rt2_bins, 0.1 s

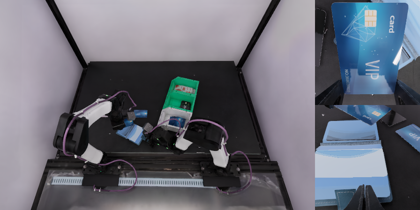R 186 92 24, 44 75 -49, 86 -51 0, 0. L 229 238 60, 0 1 -100, -93 -36 -1, 53. Camera -182 -3 965, 51 3 -86, 2 -100 -2

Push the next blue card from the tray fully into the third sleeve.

0 128 128 127 128 128 128 255 127 127 129 129 128 143 109
